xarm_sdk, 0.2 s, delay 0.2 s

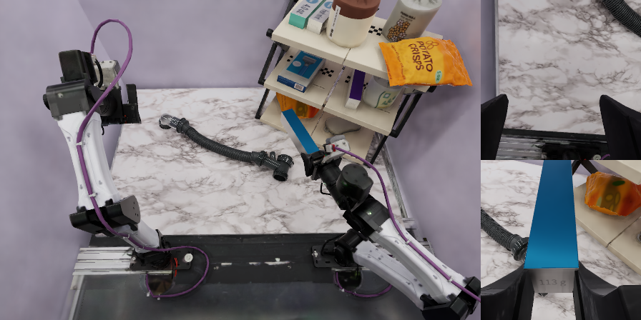R 258 -175 253, 94 33 -11, 33 -94 3, 33. L 321 370 349, 61 4 -79, 8 -100 0, 85. Camera -156 39 940, 50 0 -87, -1 -100 0
right.set_servo_cartesian([258.5, -175.2, 252.6, 166.0, -83.8, 33.3])
right.set_gripper_position(326)
left.set_servo_cartesian([321.2, 369.9, 349.3, 179.8, -37.8, 4.4])
left.set_gripper_position(848)

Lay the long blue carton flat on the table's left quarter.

right.set_servo_cartesian([258.1, -102.0, 254.3, 190.7, -88.9, 21.6])
right.set_gripper_position(0)
left.set_servo_cartesian([321.3, 369.9, 349.2, 179.8, -37.8, 4.4])
left.set_gripper_position(846)
